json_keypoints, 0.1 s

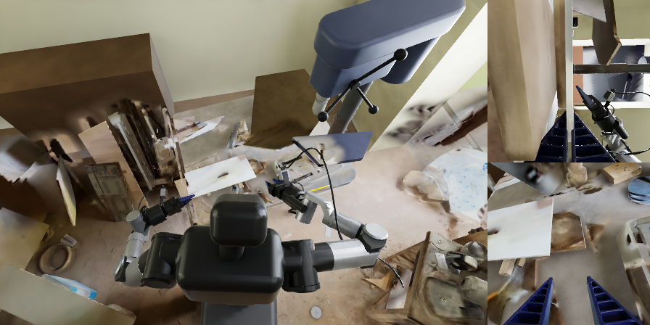R 414 -157 93, 69 49 -53, 43 -87 -26, 39. L 338 222 54, 57 -82 0, 0 0 100, 6. Camera -139 -45 1315, 47 2 -88, 3 -100 0
{"right": {"points": [330.7, -216.8, 156.0, 400.9, -131.7, 100.3, 426.2, -183.2, 85.0]}, "left": {"points": [269.9, 320.6, 53.9, 338.3, 222.0, 66.5, 338.3, 222.0, 40.8]}}

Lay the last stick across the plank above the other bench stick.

{"right": {"points": [330.6, -217.0, 155.7, 400.6, -131.4, 100.2, 426.3, -183.7, 84.7]}, "left": {"points": [269.9, 320.6, 53.0, 337.5, 221.4, 71.5, 337.5, 221.6, 33.6]}}
